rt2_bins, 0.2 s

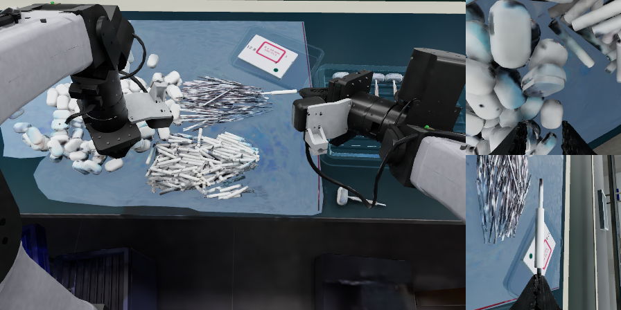R 380 -118 114, 64 64 -42, 52 4 85, 1. L 308 205 47, -9 17 -98, -85 -52 -1, 27. Camera 60 -10 557, 42 2 -91, 2 -100 -1

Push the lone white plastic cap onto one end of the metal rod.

0 128 128 128 128 128 128 255 128 128 128 128 127 128 179
